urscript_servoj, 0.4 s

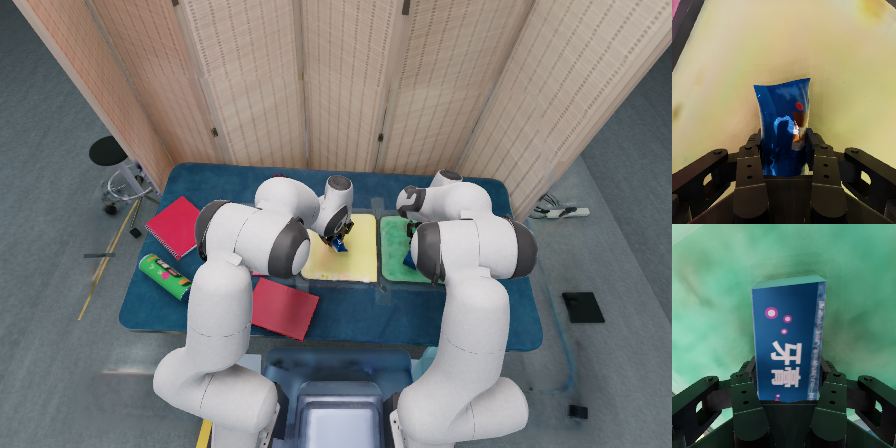R joints 10 34 -13 -113 15 133 -33, 558 -273 31, -20 7 -98, -44 -90 2, 46. L joints -14 33 -7 -116 7 148 -106, 555 36 31, -1 1 -100, 57 -82 -1, 33. Camera -87 17 1123, 55 2 -84, 7 -100 2
servoj([0.1670, 0.5886, -0.2335, -1.9674, 0.2675, 2.3181, -0.5728]) # right
rq_move(117) # right
servoj([-0.2480, 0.5686, -0.1154, -2.0292, 0.1307, 2.5781, -1.8536]) # left
rq_move(157) # left

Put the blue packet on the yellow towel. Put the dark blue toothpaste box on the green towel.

servoj([0.1441, 0.6001, -0.2164, -1.9537, 0.2882, 2.3217, -0.5971]) # right
rq_move(237) # right
servoj([-0.2517, 0.5844, -0.1137, -2.0148, 0.1307, 2.5914, -1.8548]) # left
